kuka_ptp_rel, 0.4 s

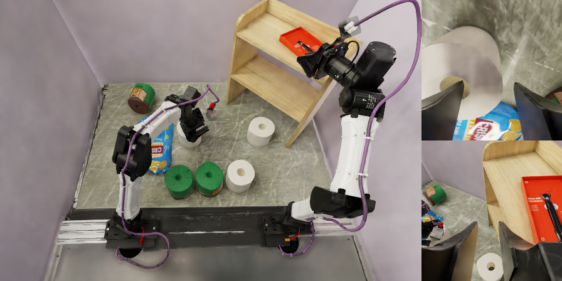R joints -14 83 110 -31 -43 -2, 389 -282 519, 87 49 -4, 49 -87 -1, 27. L joints -29 120 102 -56 12 38, 385 74 102, 14 -33 -93, -93 -36 -2, 66. Camera -164 27 976, 51 -4 -86, -3 -100 2

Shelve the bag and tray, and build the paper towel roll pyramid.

R: GRIP(27.8)
L: PTP_REL {A1 -0.14, A2 2.09, A3 0.13, A4 0.50, A5 -0.42, A6 -0.47}
L: GRIP(66.8)
